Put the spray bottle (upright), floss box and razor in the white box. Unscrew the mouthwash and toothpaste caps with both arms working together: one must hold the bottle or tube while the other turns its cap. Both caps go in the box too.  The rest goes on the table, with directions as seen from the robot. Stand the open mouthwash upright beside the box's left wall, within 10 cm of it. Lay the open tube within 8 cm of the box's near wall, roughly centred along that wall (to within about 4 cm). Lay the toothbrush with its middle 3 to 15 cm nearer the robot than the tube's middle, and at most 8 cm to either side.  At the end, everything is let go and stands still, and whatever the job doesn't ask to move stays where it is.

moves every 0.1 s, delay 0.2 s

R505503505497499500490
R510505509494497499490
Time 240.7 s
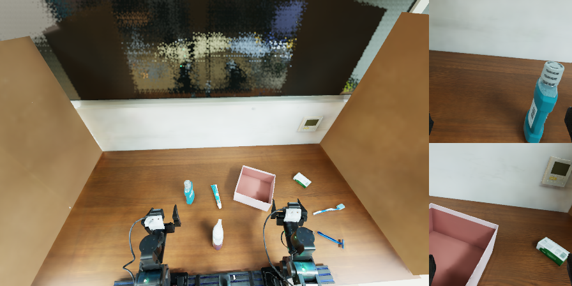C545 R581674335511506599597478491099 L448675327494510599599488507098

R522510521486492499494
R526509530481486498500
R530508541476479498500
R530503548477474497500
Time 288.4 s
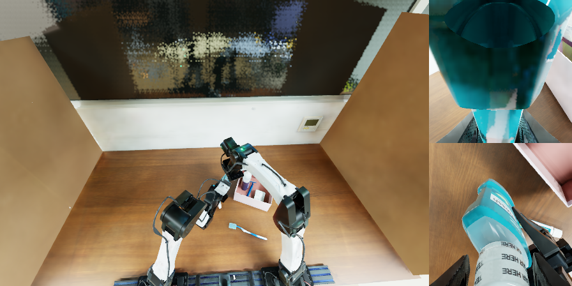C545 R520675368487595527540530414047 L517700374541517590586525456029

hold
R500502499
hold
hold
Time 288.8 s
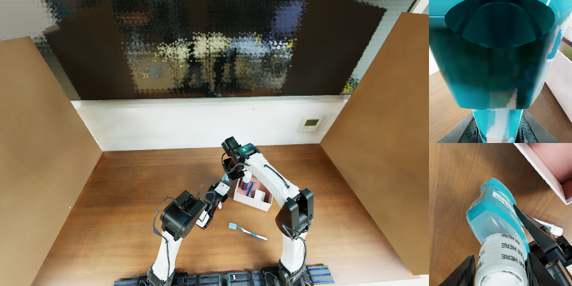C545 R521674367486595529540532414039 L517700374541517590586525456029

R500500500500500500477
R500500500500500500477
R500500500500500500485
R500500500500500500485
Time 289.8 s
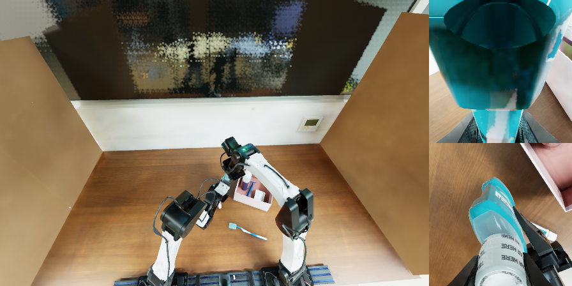C545 R520674367486595529561531427031 L516700374540517590586525457029

R500500500510432477490
R500499501511431477490
R500499501511431478490
R499499501511431478490
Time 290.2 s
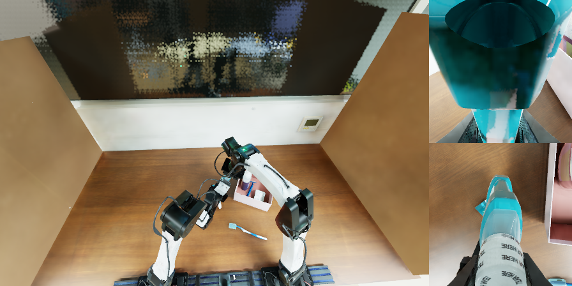C545 R520674367487595528597519482031 L516700374540517590587525457029

R499498501511431478490
R498498501510431479490 L502500499
R497497500510431479490 L502500499
R497498501510430479490 L502500499
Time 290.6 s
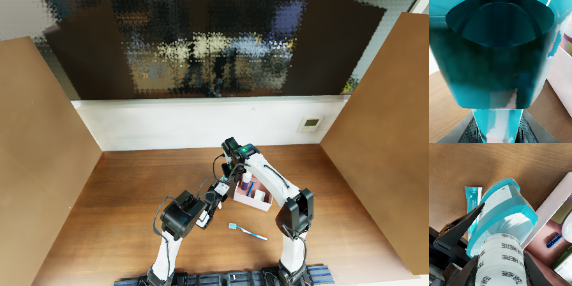C545 R521674367488595529589497546031 L516700374539517590587525458029

R496499501510430479490 L502499499
R497494498506449485490 L502498499
R497487495503468492490 L502498499
R497481494501483498490 L502498499
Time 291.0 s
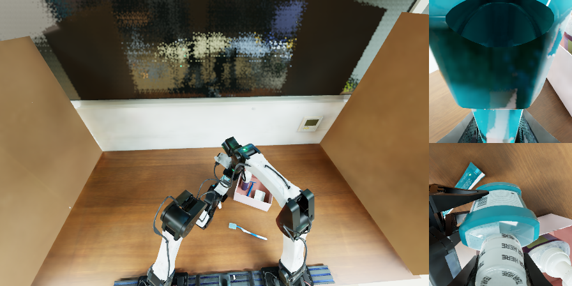C545 R522673367490595530542477588031 L516700374539517590587525457029

R495475494501490502490
R494479497501494503490 L497498501
R493484499502496504490 L495498502500497499490
R494489500501497503490 L495498502500497499490
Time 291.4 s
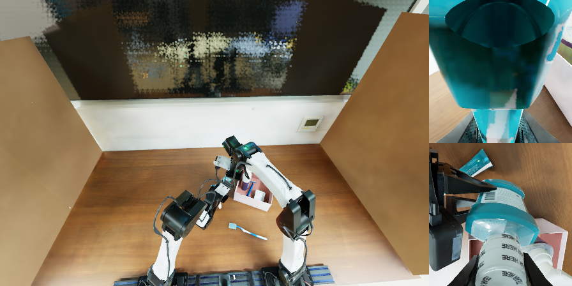C545 R523670365491596528530476592031 L517700373543517589585526454029

R494490499501497503490 L496499502500497499490
R494490499501497503490 L496499502
R494490500501498503490 L496499502
R495492500501498503490 L497499501
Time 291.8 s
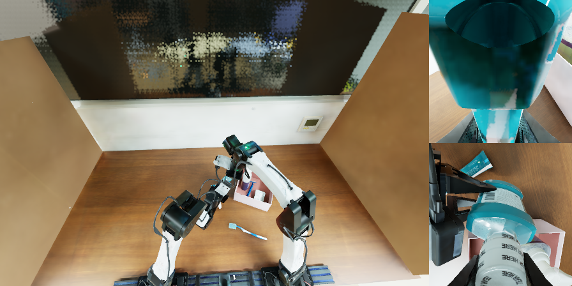C545 R522669365490595528529476593031 L517700373542517589585527454029

R497495500 L498499501
R499498499 L498499501
hold
hold
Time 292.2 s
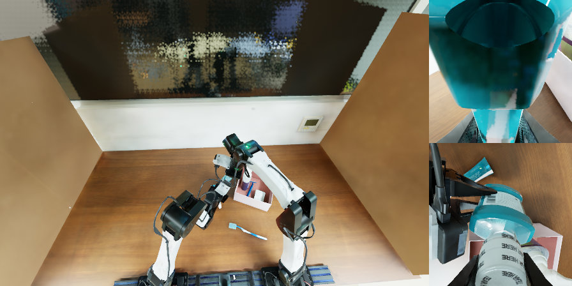C545 R521667365487595528528476593031 L517700373541517590586526456029

hold
hold
hold
hold
hold
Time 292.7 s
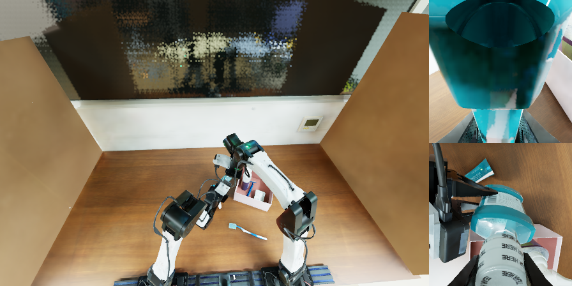C545 R521667365487595529528476593031 L517700373541517590586526456029

R506501500500506501490
R512502500499511502490
R527505498498525504490
R540511497497538506490
R552515498496548507490 L503501504497501498490
R556515498495554507490 L506504509494501497490
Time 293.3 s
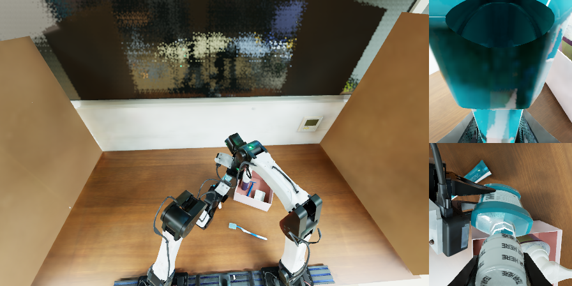C545 R525665363486594531543477587031 L517700373541517590586526456029

R557517499495556508490 L513507518488502493490
R558519500495557508490 L518506526484503490490
R558522503496558508490 L519507529483503488490
R558524506496558508490 L516511528484503487490
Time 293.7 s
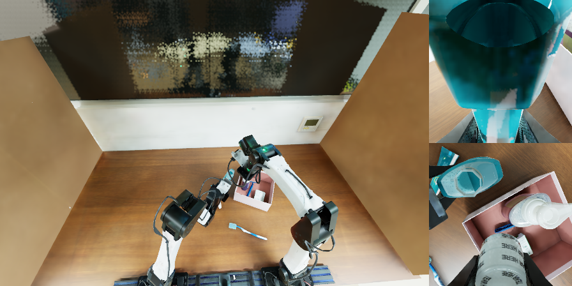C545 R542667363495594533582485555031 L520703377542527587586518453029

R557531513496558508490 L512520519488502490490
R557537519496557508490 L507531510490502494490
R549550522495549507490 L503536503492502498490
R540564522492540505490 L501533502494502499490
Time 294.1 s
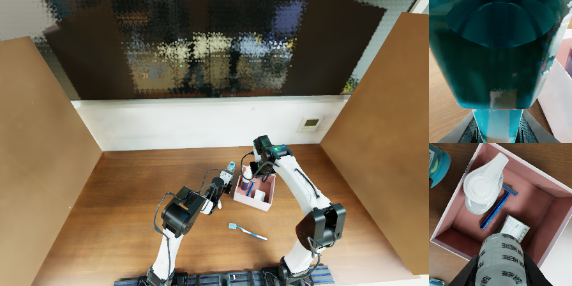C545 R559669368503594534600496502031 L524704384546530584587503451029

R526572515491526502490 L500520503497501499490
R516572510492516500490 L500512504
R511570505492510499490 L500508505
R511570503492507498490 L500509505
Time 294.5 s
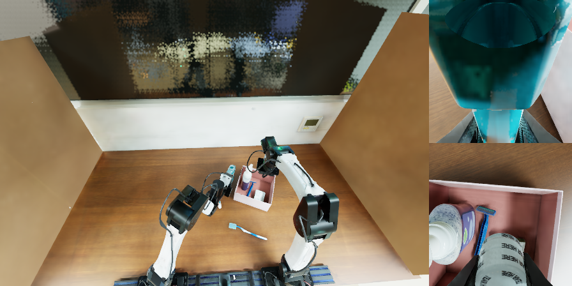C545 R567684377507595532596503472031 L524710383546533582587500451029

R511571502492505498490 L499509504
R511572501492504497490 L499510504
R512568500491504497490 L499509503
R512563498491504497490 L500505502
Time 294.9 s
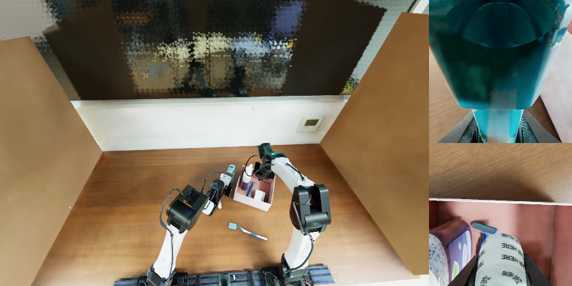C545 R567699382507594533595504470031 L524711384547533582587500451029

R513554497492503498490
R513546495492503498490
R512537492492503498490 L500502500
R510531490493502498490
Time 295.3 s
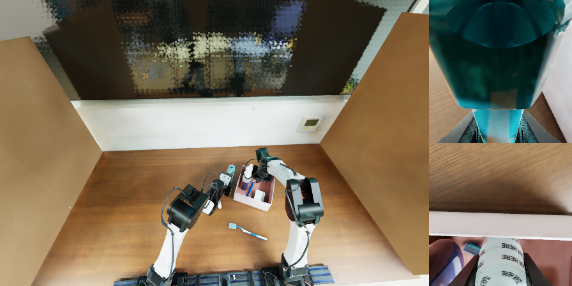C545 R568709385508595531595503468031 L524712385547534582587500450029

R509527491494502498490
R509526490494502498490
R509526489494502498490
R509526489494502498490
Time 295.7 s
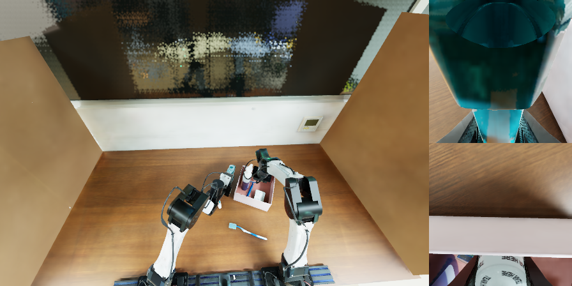C545 R568710385508595530595502468031 L524712385547534581587500450029

R508523490494502498490
R505515494496501498490
R503505498
hold
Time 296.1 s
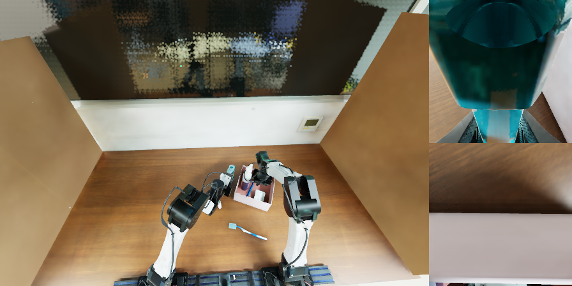C545 R570717382509596525594500467031 L524712385547534581587500450029

hold
hold
hold
hold
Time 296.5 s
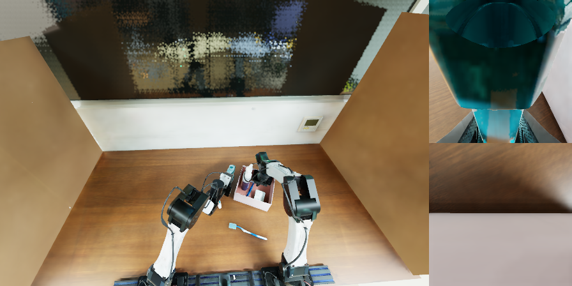C545 R571717382510596525594499467031 L524712385547534581587500450029

R499500500500500500514 L499501499500500501532
R500500500500500500512 L499500499500500500532
R500500500500500500509 L499502498499500501519
L498504497
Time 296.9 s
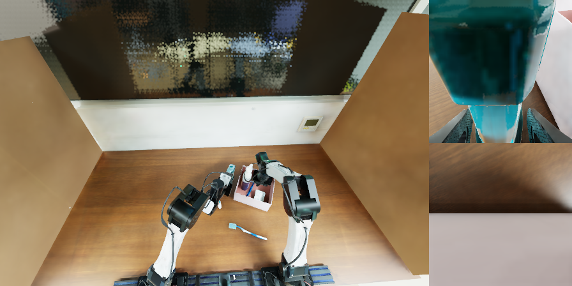C545 R571717382510596525594499467042 L525711385547533582587500450059

L498504497
L498504497
R499493499 L498504497
R498486498 L498504497
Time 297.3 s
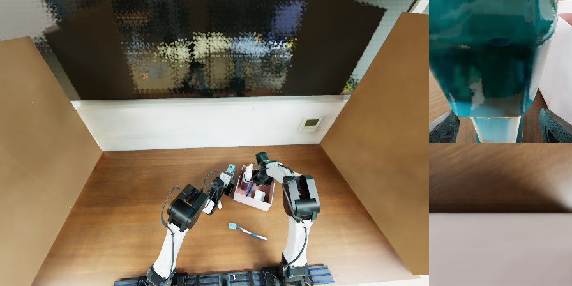C545 R571717382510596525594499467042 L525711385547533582587500450060

R497466494 L496500493
R496445494 L493495489
R493421501507500501500 L487483479497500501500
R492404508511501501500 L483467472498500501500
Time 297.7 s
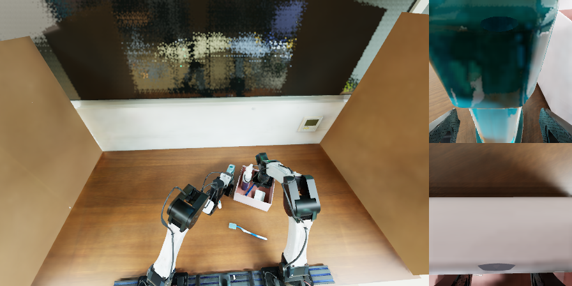C545 R571716375511598515594494467042 L524713384547535581587500450060

R487404501513501504500 L480456467496498501500
R482412492514501506500 L479456463493495501500
R471434471517501513500 L481469464483486502495
R460452456521501520500 L485481467476478502495
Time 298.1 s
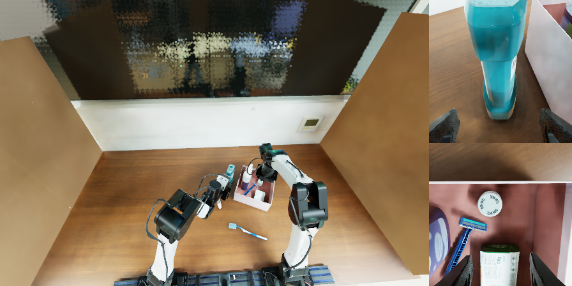C545 R571692374511597520594497466042 L517704372545545578587499451060

R453471438521500526500 L492487474473471502500
R450484432519500529500 L498482485475467500500
R449490430518500531500 L500478492478464499500
R449491431517500532500 L501481493478463498500
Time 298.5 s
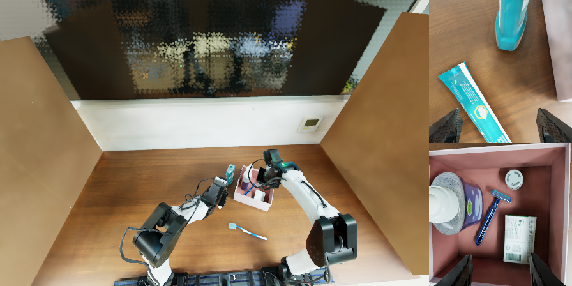C545 R560681357493589544592523468042 L510705358520578560596497473056

R454491435515500530500 L503492492477464499500
R458492440513501528500 L504503489476466501500
R469494456509502523500 L507504492482473500500
R480495470505503517500 L511503496488479498500
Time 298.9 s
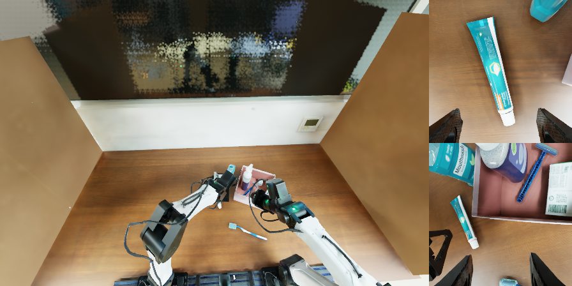C545 R545680335467572561581554480042 L506701352496594535600501509056

R492496487502505510500 L512502498495487497500
R497496495501504506500 L511503500498493497500
R499496499501503504500 L509503499499497498500
R499496498 L508503500
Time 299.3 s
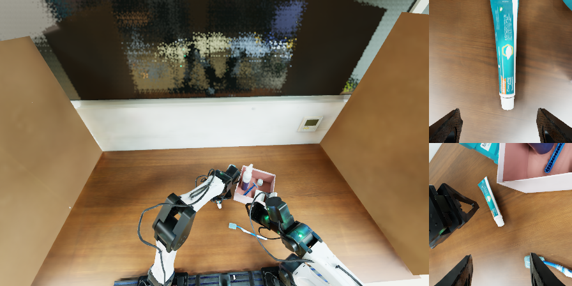C545 R541679328460565565574565480042 L507701351492597525597501525056

R498495498 L507503500
R497495498 L507503500
R498496498 L506503499
R499497499 L504502499
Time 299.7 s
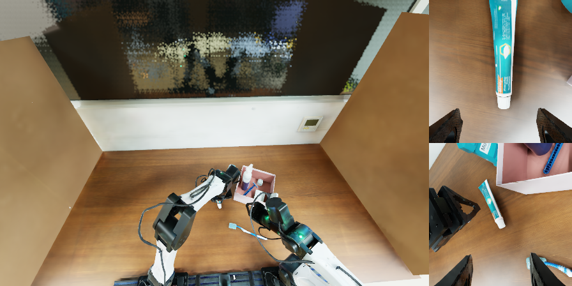C545 R541679328460564565572566480042 L508701351493597524596500527056

L502501499
hold
hold
L500506502
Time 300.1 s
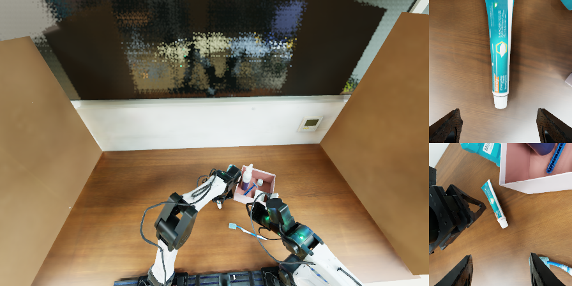C545 R541678328459563566572567480042 L509702351493597524596501526056

L499513504
L498528509
L495540511
L490549507498501503500
L486552505496501504500
L484542504497501503500
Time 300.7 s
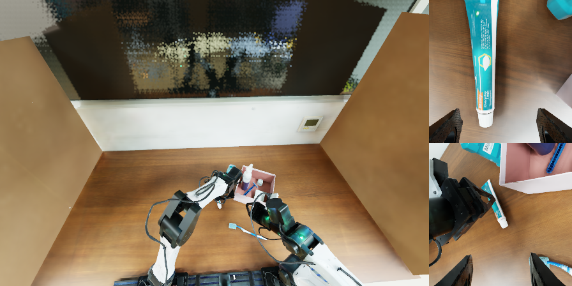C545 R541678328459563566572567480042 L512710355495596527597497526056

L484533503497501503500
L486520500498501503500
L488513499
L488509498498501502495
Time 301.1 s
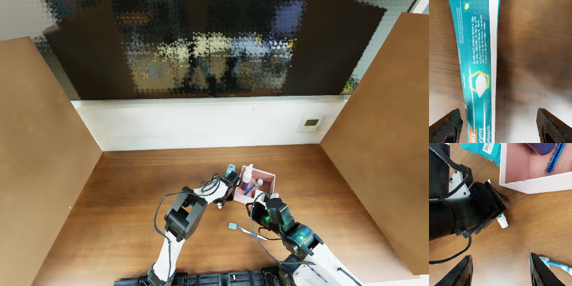C545 R541678328459563566572567480042 L511720357494596526597499526056

L488509498498500502495
L489509498498500502492
L491507498499500501492
L494504499499500501492
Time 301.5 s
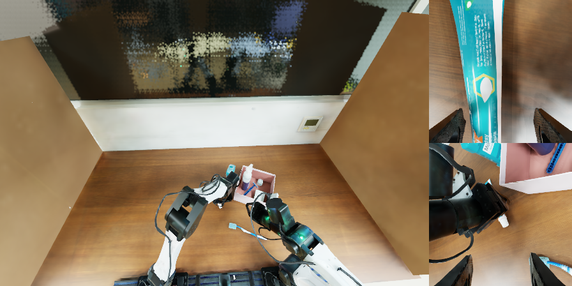C545 R541678328459563566572567480042 L510721357493597525597500526048

L495504497499500501492
L494504497499500501492
L494503496498500502492
L494503496498500502492
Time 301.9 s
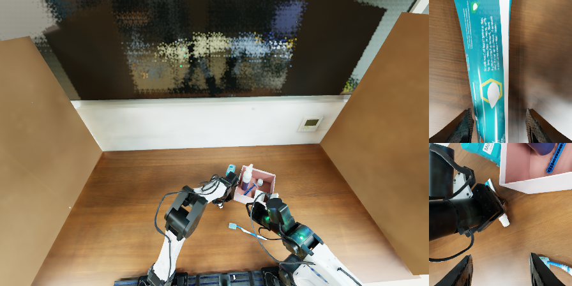C545 R541678328459563566572567480042 L510722358495596526597498525037

L494503497498499502492
L496503498499499502492
L496503498499500502492
L497503497499500502492
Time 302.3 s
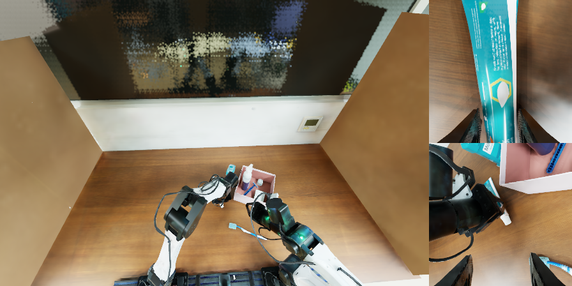C545 R541678328459563566572567480042 L510721358495596526597498525026

L496503497499500502495
L496503498499500502495
L497497498499500502506
L497492498
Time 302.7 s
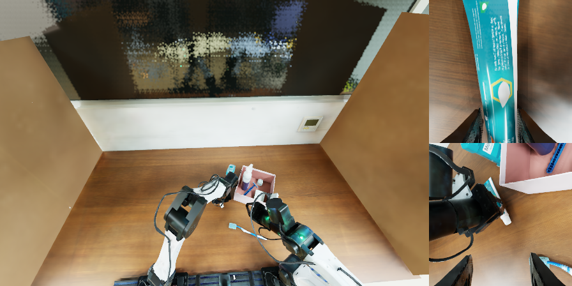C545 R541678328459563566572567480042 L510721358495596526597498525026

L498478499
L501465502
L507460507503500497500
L514455516508500494500
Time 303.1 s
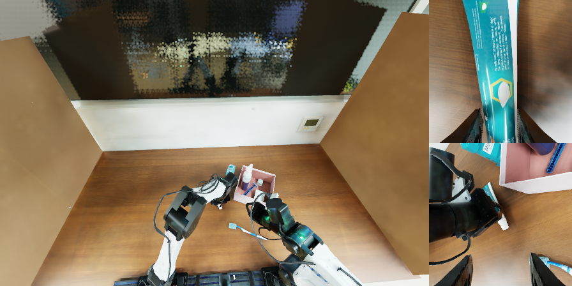C545 R541678328459563566572567480042 L505721353488598518597507525026

L519457521510500492500
L519460521511500491500
L518463519510500491500
L516464517510500492500
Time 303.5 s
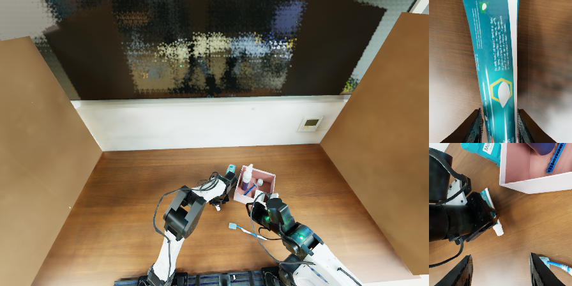C545 R541678328459563566572567480042 L504719353486598516596509525026

L516465517510500492500
L517465517510500492500
L515470515508500493500
L510481509505500495500
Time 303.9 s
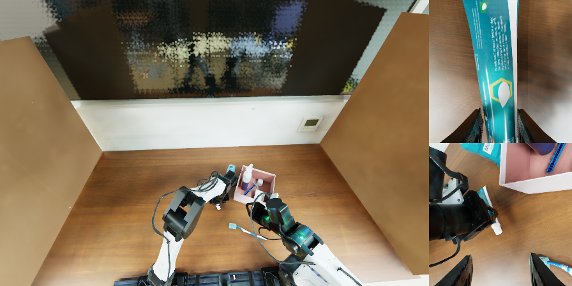C545 R541678328459563566572567480042 L506715355489597520597506525026

L505494502
L503502499
L503503499
L502502499
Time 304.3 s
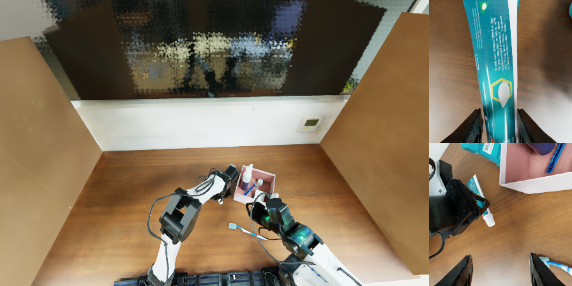C545 R541678328459563566572567480042 L508710357493597524597501525026

L502502499
L502502499
L501502500
L500502500
L500502500
L500502500
hold
L500502500
hold
L500502500
hold
R494500500500499501500 L496499497498496500490
R488501501500498503500 L492496494496493498490
R471503502499497508500 L482487486491485495490
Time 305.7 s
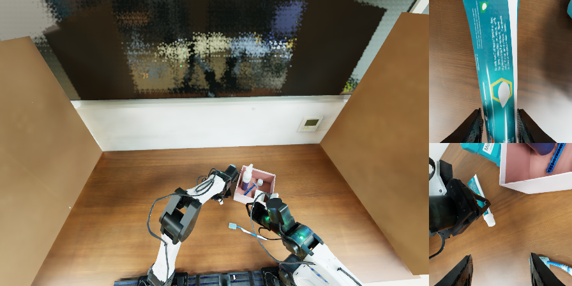C545 R540678328459563565572567481042 L508710357493597524597500526026

R459506502498496512500 L473478481487478492490
R447516500495495515500 L465466479485469488490
R442523499493495517500 L464457478485464484490
R446528497491496515500 L468457478485464484490
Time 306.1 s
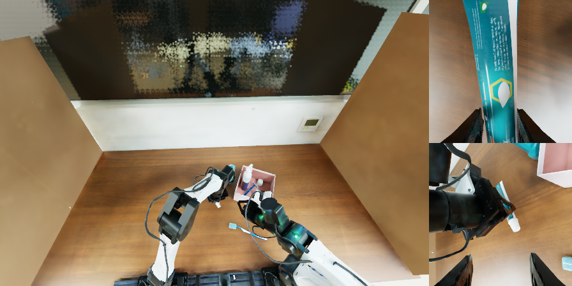C545 R526673329444551565561578491042 L500707350493599508590503543025

R452530496490496513500 L472462477485466484490
R467525496491498509500 L482472482489474487490
R480525496492499505500 L489479486492481489490
R493521496493500502500 L496486490495489493490
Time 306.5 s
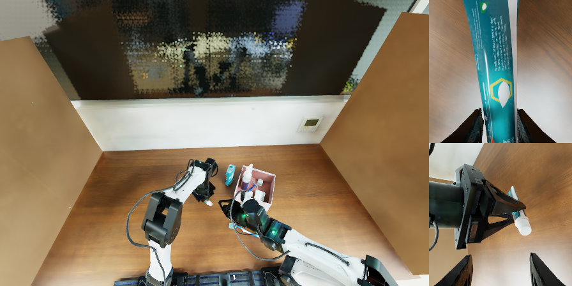C545 R506676330431542559547588492042 L488696344506600492570502572025

R499519496495500499500 L499491492496494495490
R503517496496500498500 L499493494498496497490
R503517496497500498500 L498493495499497498490
R503516497497500498500 L497494495
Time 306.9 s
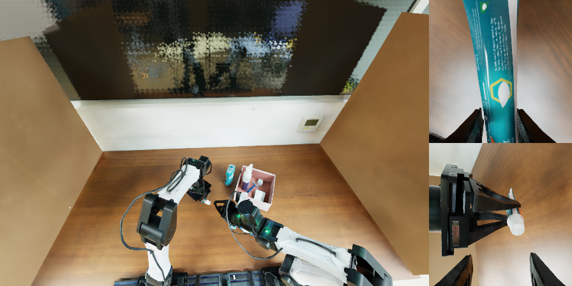C545 R504678330429542557544589489042 L488694343511599490564501577025

R503517497497500497500 L497494495
R502513497497500497500 L497495496
R502508498 L498498496
R501504499 L498500497
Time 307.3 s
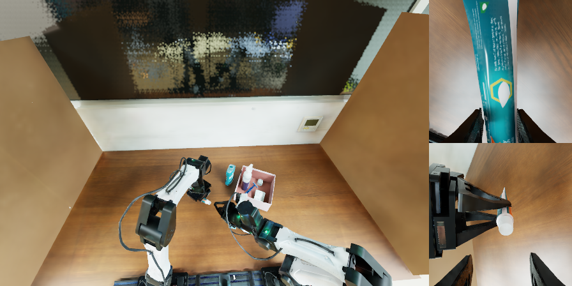C545 R504681329430544557545588487042 L488693342513599490563500578025

R501504499 L499502497
R501502500 L499502498
R501502500 L499502498
L499502498
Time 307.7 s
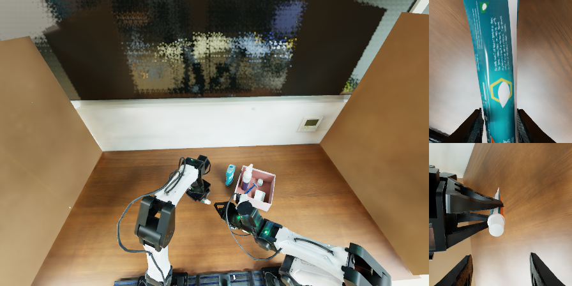C545 R505681329430544556545588487042 L488692342513599490562500578025

L499501499
L500500499
L500500500
hold
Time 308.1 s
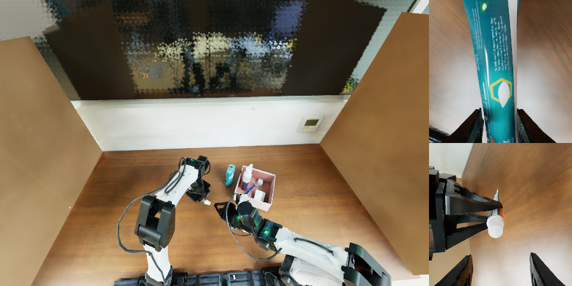C545 R505682329431545556546588486042 L487693341513599489562501578025

R496500503
R492501505
R484500510
R476494514502500503500
R472491517503500504500
R473489519504501505500
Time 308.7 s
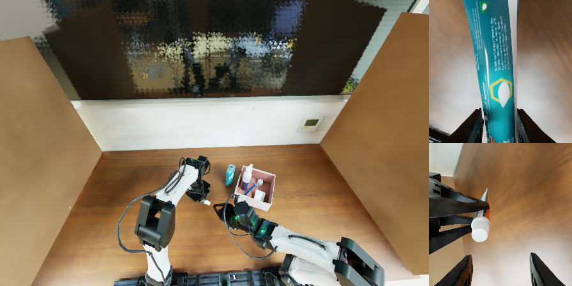C545 R502687330432549554549586484042 L487693341513599489562501578025

R478490517504501504500
R483491515503501503500
R488488512503501503492
R491487510503502503492 L505499498
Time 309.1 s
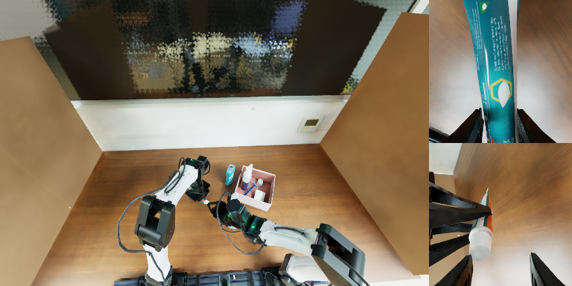C545 R496689333431548554548586485042 L486693342511599490562501579025

R494488508503502502495 L506499498
R495489508503502502500 L506499498
R495489508503502502500 L506499498
R495490508503502502500 L506499498
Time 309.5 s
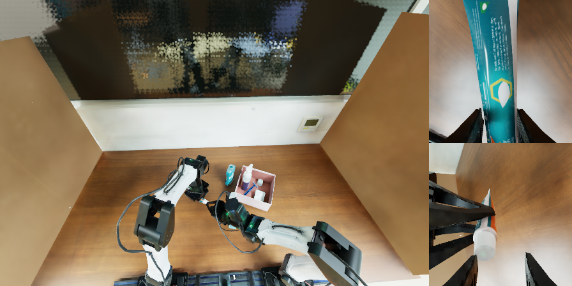C545 R495688334430547554547587485034 L485693342510599490561501579025

R496490508503502502488 L506499498
R497490507503502502488 L507499498499501497490
R498492507502502501494 L507499497499501497490
R499494506 L507499497499501497490
R499494506 L507499497499501497490
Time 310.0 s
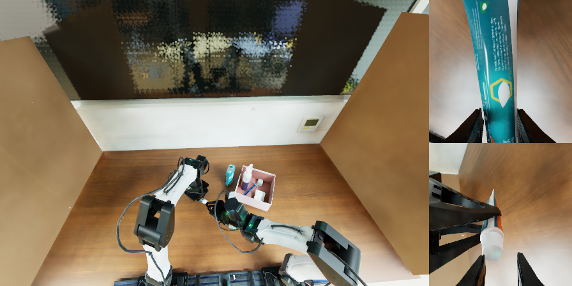C545 R494687334429546554546588486023 L485693343510599491561501579025

R499494506 L506499497498501497490
R499494506501502501485 L506499497499501497490
R499494506502502501485 L507499497499501497490
R501498505501502500494 L506499497498501497490
R501497504 L507499496498501497490
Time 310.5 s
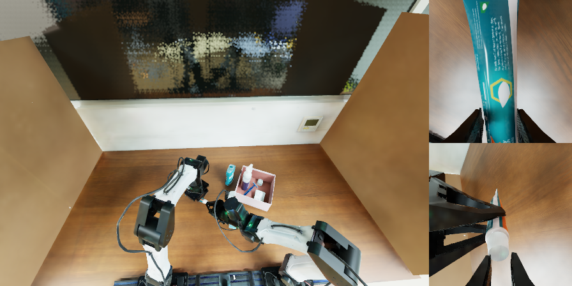C545 R493687334429545554546588486007 L485693343510599491561501579025

R501497505 L507499497498501497490
R501497505 L507499496498501497490
R501497504515493489500 L507499496498501497490
R501497504529485478500 L507499496498501497490
R501496504541477468500 L507499496498501497490
R501496504548473463500 L507499496498501497490
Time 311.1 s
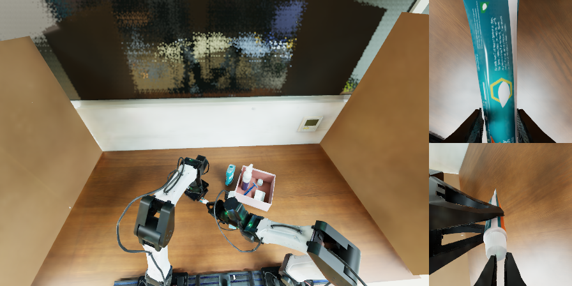C545 R493687334430546554552585496007 L485693343510599491561501579025

R500495504551471461500 L507499496498501497490
R500494504552470460500 L507499496498501497490
R499493503553469460500 L507499496498501497490
R498492502553468460500 L507499496498501497490
